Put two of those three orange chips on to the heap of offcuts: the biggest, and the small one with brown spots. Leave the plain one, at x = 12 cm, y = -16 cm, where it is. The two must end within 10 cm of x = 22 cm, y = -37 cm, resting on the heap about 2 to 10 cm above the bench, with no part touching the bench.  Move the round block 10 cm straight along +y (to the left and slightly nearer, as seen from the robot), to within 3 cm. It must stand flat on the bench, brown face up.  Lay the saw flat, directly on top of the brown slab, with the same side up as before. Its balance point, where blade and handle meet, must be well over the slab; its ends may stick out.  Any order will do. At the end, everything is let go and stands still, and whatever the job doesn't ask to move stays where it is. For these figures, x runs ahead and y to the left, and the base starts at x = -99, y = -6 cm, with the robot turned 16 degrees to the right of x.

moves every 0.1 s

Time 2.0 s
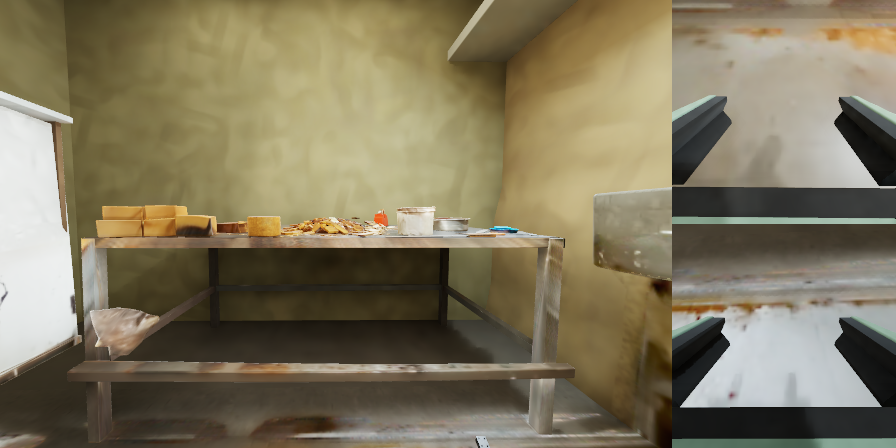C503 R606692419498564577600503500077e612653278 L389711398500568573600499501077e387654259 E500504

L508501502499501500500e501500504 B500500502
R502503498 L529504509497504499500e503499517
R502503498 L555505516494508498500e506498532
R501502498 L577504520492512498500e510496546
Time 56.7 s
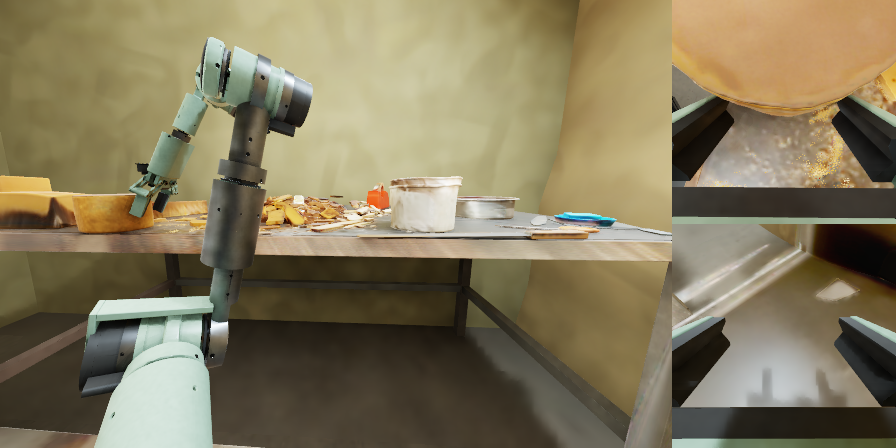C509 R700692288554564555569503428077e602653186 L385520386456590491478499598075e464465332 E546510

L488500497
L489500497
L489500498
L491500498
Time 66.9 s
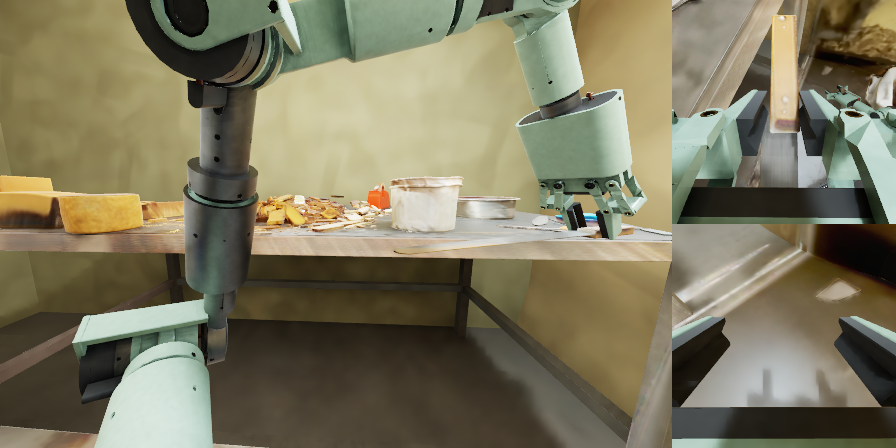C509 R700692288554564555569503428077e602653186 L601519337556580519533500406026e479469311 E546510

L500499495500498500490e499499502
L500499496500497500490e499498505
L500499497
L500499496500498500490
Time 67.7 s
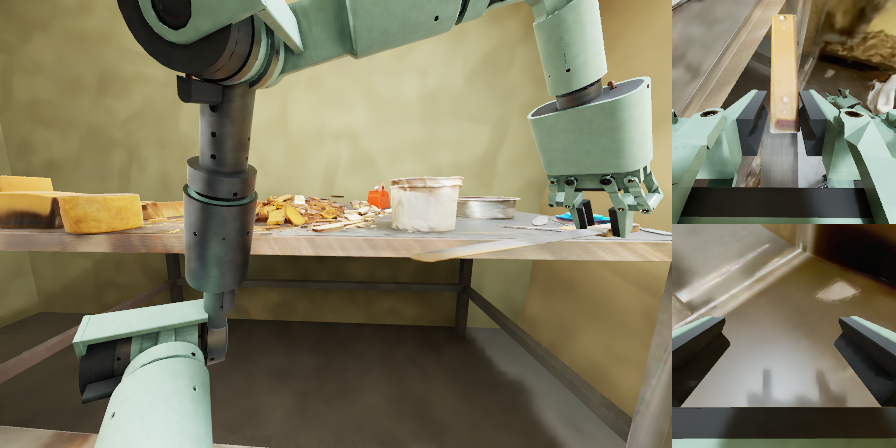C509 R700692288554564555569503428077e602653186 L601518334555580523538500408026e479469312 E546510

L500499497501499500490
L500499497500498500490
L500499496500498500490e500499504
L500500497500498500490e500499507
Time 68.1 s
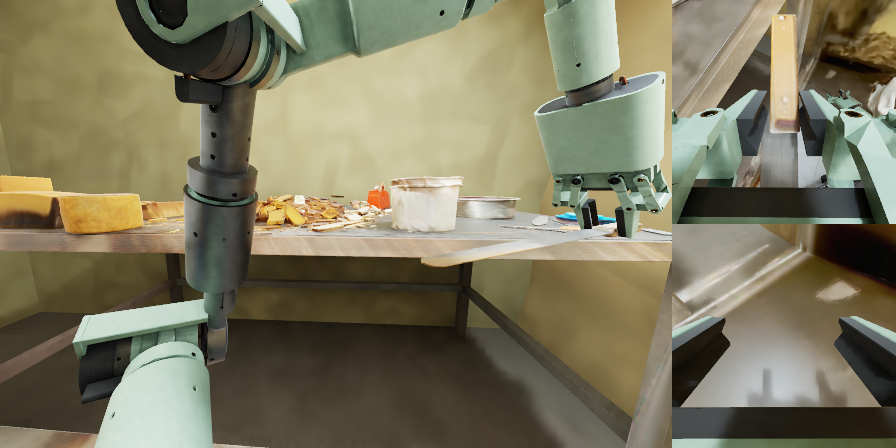C509 R700692288554564555569503428077e602653186 L601517333555580525541500409026e480469311 E546510

L500499497
L500500497500499500490
hold
hold
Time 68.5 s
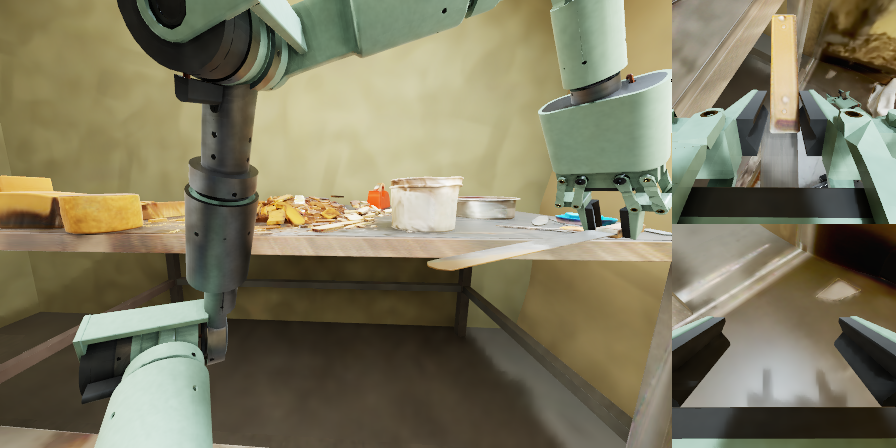C509 R700692288554564555569503428077e602653186 L601518331554580525542500409026e480469312 E546510

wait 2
L499495506501499499490e498499500
L495482523502496497490e493497503
L488465546502491494490e488494508
L478449568503487492490e481491513
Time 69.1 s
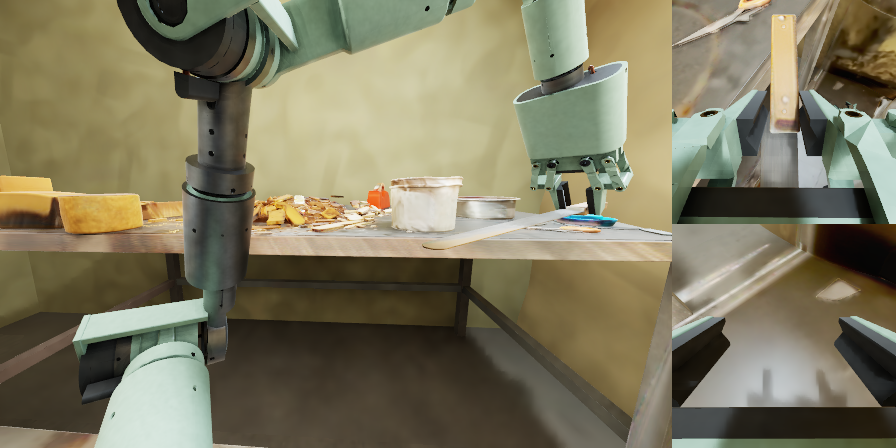C509 R700692288554564555569503428077e602653186 L597507346556576533550500414026e476468314 E546510

L465436587505483490490e476490517
L448428604505479488490e470489520
L427424617505476488490e465489522
L406429622504473488490e463491524
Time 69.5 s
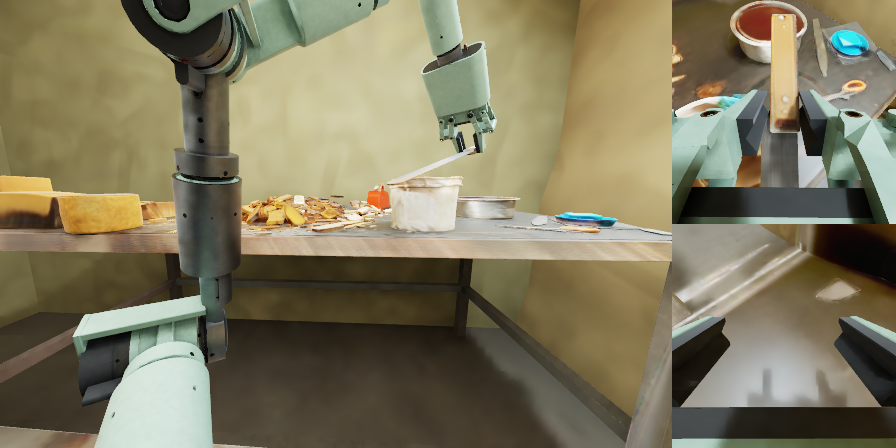C509 R700692288554564555569503428077e602653186 L571477391553563556575495434026e464463322 E546510

L438460573502483492490e477495515
L426467571501482493490e476497515
L376457605500471491490e465497524
L411474573500480494490e476498518
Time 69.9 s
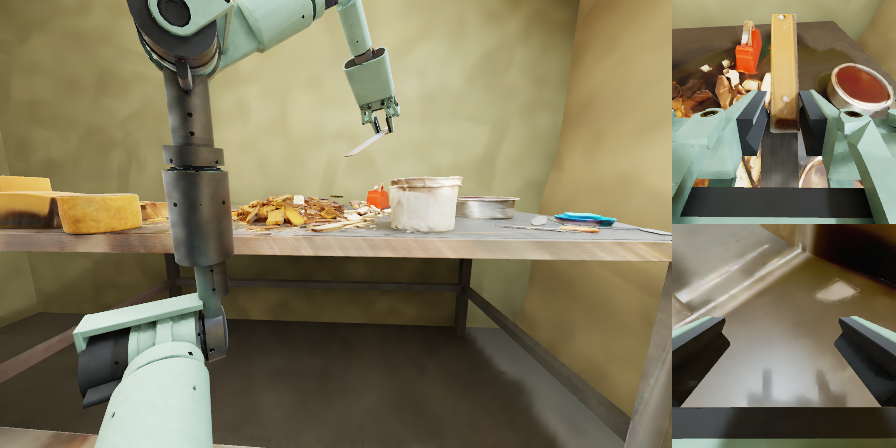C509 R700692289554564555569503428077e602653186 L532460427539557573592487462026e451462330 E546510

L403486564499480494490e474500516
L348489585497469493490e462501523
L392497557497478496490e474502518
L393509544496479496490e475503517
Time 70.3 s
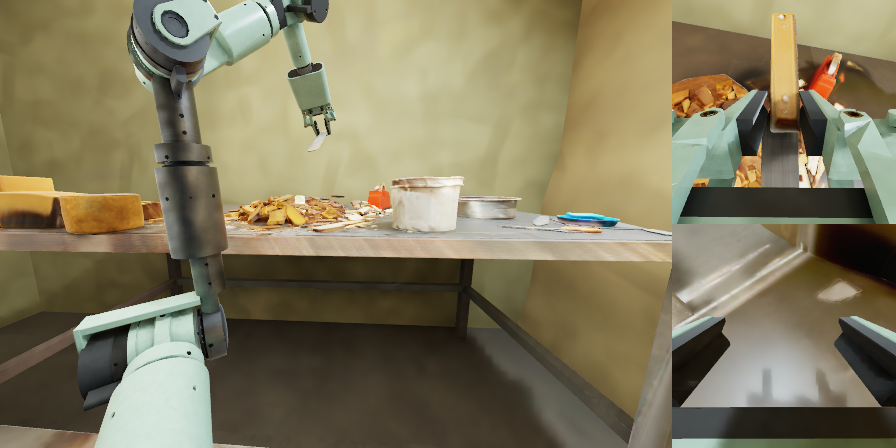C509 R700692288554564555569503428077e602653186 L485458453517557580598479495026e439462338 E546510

L340522553494469496490e464506522
L389519533495478498490e475505516
L397527520494480498490e478506516
L353543518490471498490e469510521
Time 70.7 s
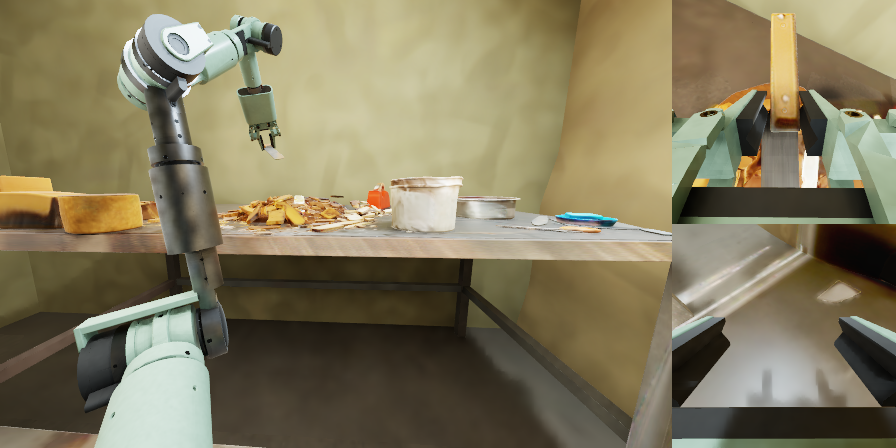C509 R700692289554564555569503428077e602653186 L429469466489564576591477533026e428464344 E546510

L401532508493480499490e479507516
L414534498493483500490e481507512
L380549490489476501490e474511518
L374557480486473502490e473514522
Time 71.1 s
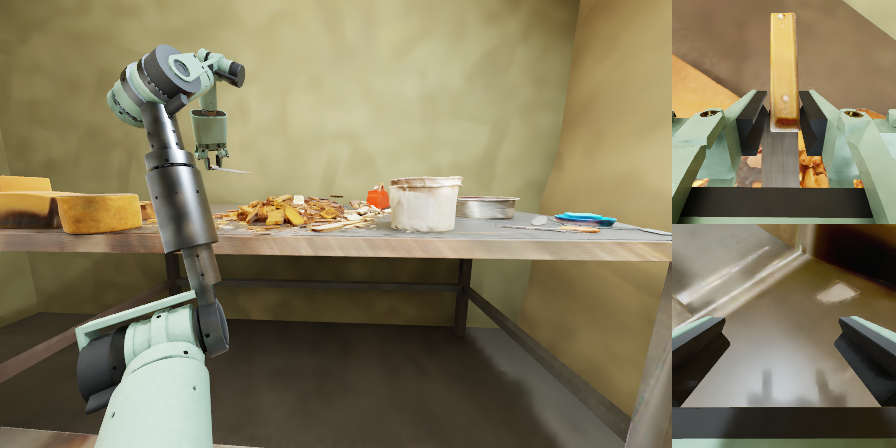C509 R700692289554564555569503428077e602653186 L382487464465574558575485565026e417469352 E546510

L397550474488477503490e478513518
L418542471489481503490e482511512
L436533473491485502490e485510512
L457525480493490501490e490507509
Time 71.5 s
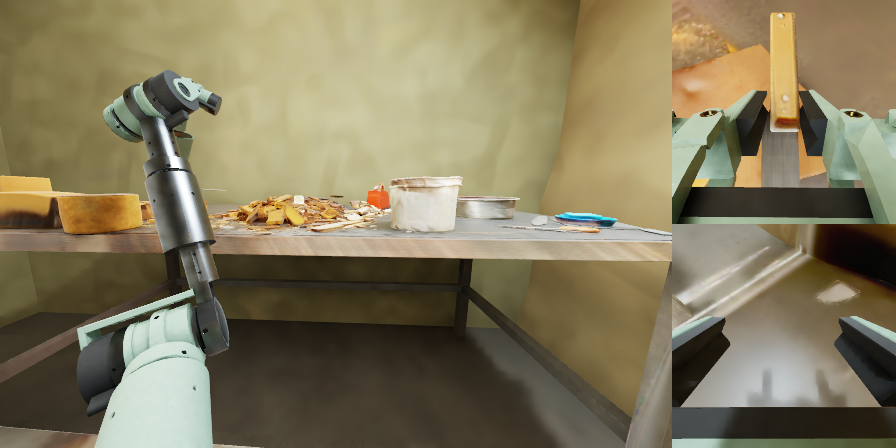C509 R700692289554564555569503428077e602653186 L349503452450579535555498583026e410473358 E546510

L476514488496494501490e494504505
L492505496e498501502
hold
hold
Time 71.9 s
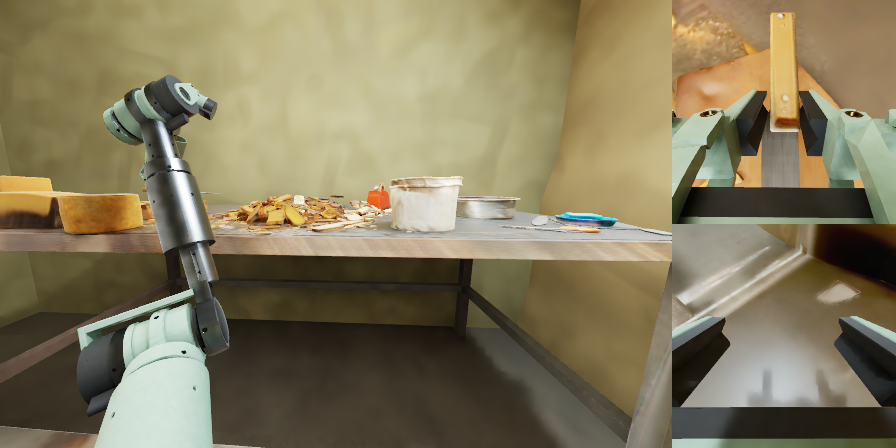C509 R700692289554564555569503428077e602653186 L345505450449580532552500585026e409474358 E546510

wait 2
L500504499
L500508499
L500510500
L500510500
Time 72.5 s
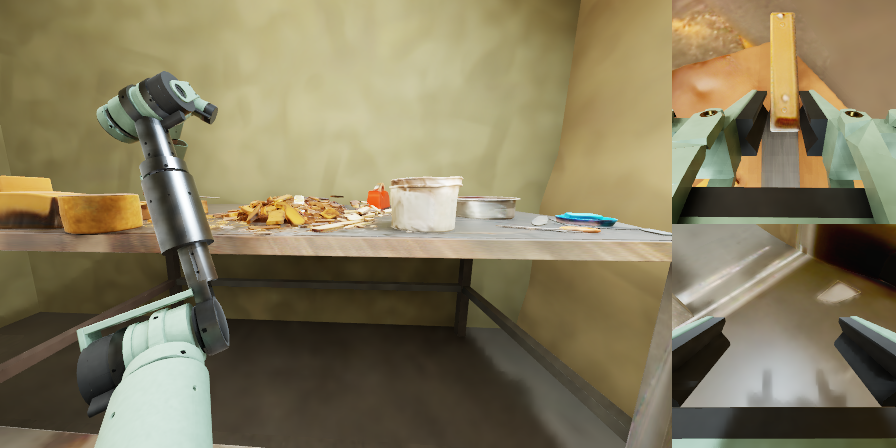C509 R700692289554564555569503428077e602653186 L345508450448580531552500585026e408473356 E546510

L500509500
L500509500
L500507500
L500505500
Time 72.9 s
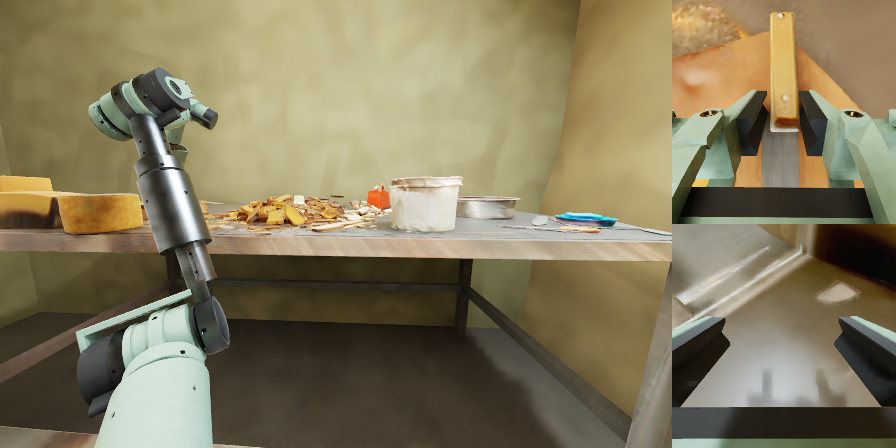C509 R700692289554564555569503428077e602653186 L345512450448580531552500585026e407473354 E546510

L500502500500500500519
L500500500500500500519
L500500500500500500516
hold
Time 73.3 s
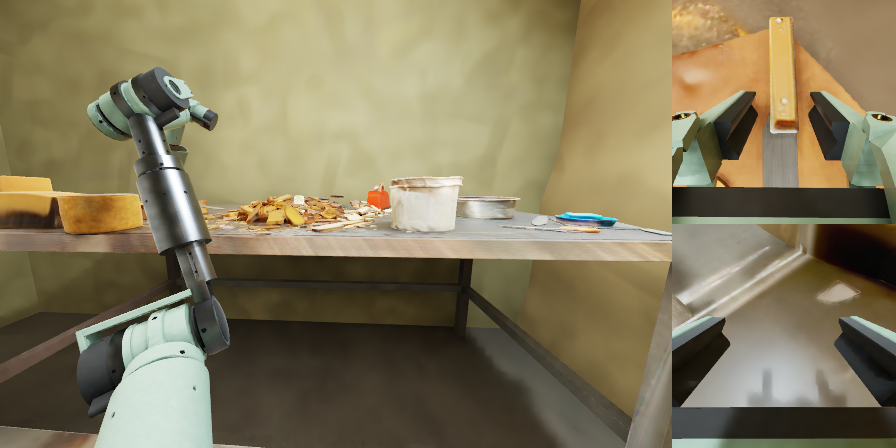C509 R700692289554564555569503428077e602653186 L345512450448580531552500585043e407473354 E546510

hold
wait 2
L500495500
L500490500
L501489499
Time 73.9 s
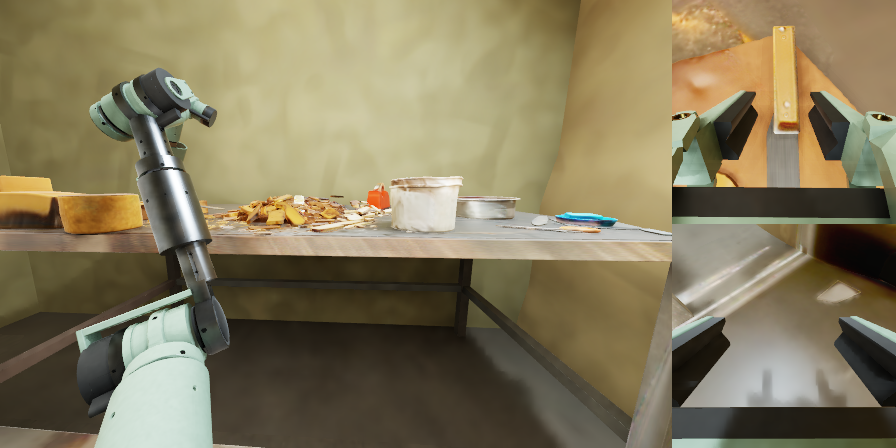C509 R700692289554564555569503428077e602653186 L345509450449580532552500586043e408473355 E546510

L503490499
L503490498
L503490498
L504490498
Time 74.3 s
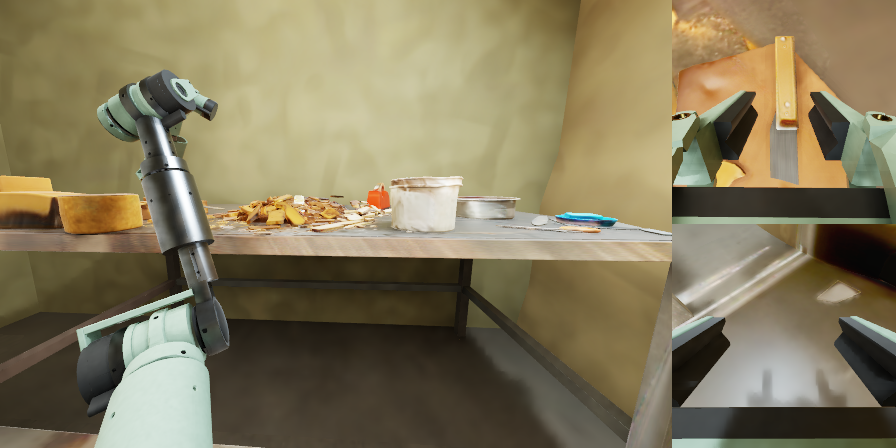C509 R700692289554564555569503428077e602653186 L346505449448580531552500586043e409473356 E546510

L504490498
L504490498
L504490498
L504490498
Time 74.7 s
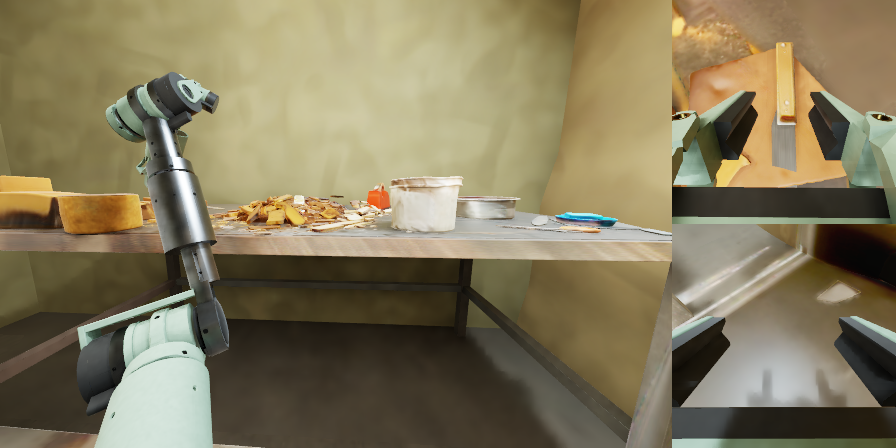C509 R700692289554564555569503428077e602653186 L347501448448580531552500586043e411473358 E546510

L504490497
L503494498
hold
hold
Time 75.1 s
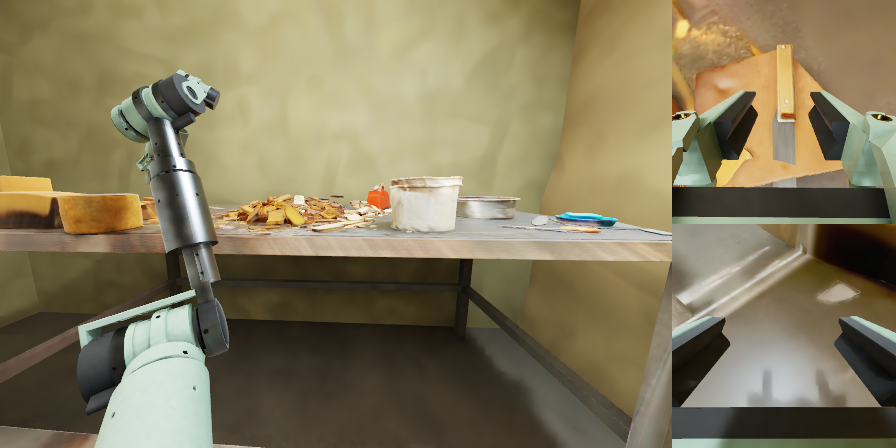C509 R700692289554564555569503428077e602653186 L349499447448580531552500586043e412473359 E546510

hold
hold
hold
hold
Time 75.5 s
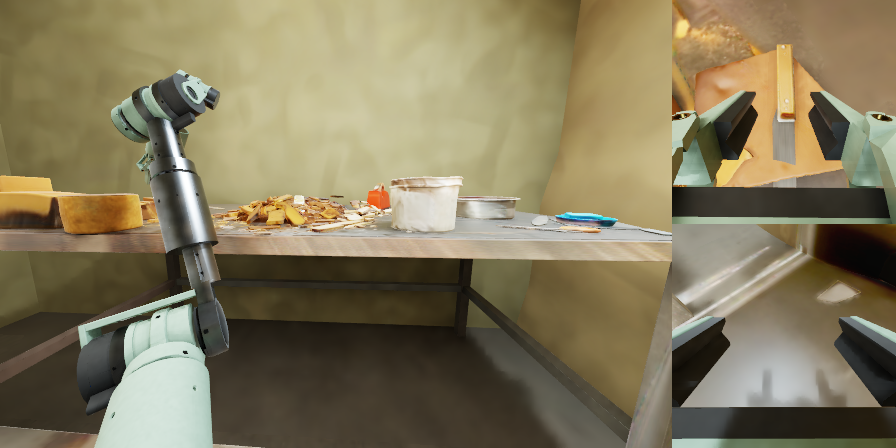C509 R700692289554564555569503428077e602653186 L349499447448580531552500586043e412473359 E546510

hold
hold
hold
hold
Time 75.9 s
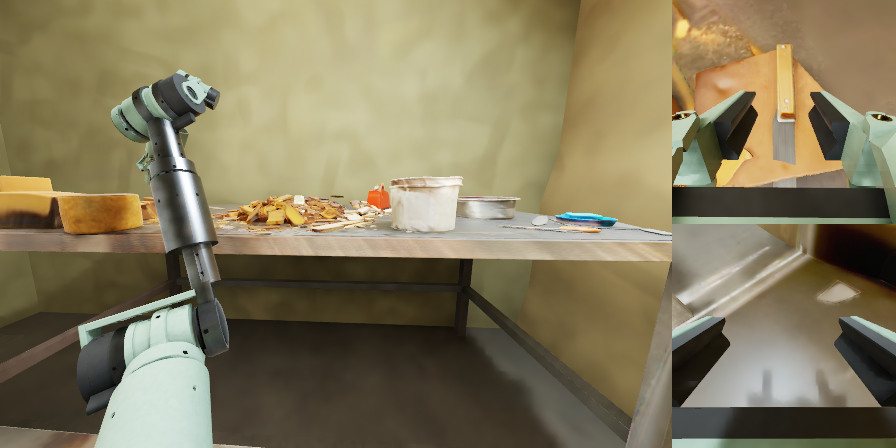C509 R700692289554564555569503428077e602653186 L349499447448580531552500586043e412473359 E546510

hold
hold
hold
hold
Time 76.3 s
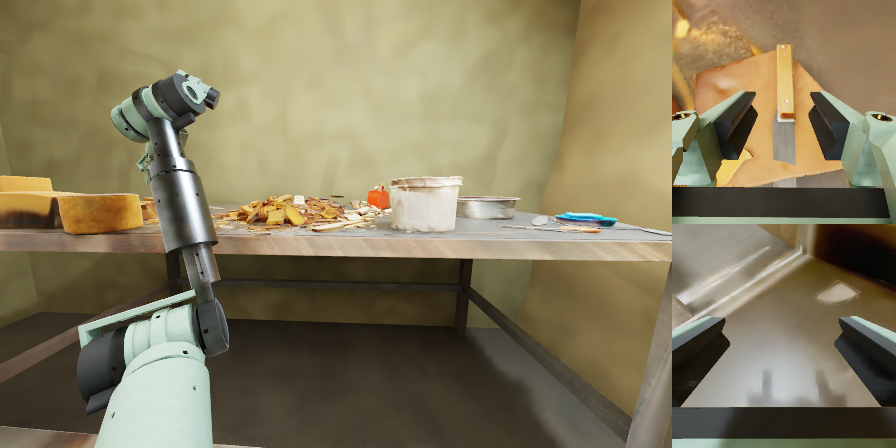C509 R700692289554564555569503428077e602653186 L349499447448580531552500586043e412473359 E546510

done
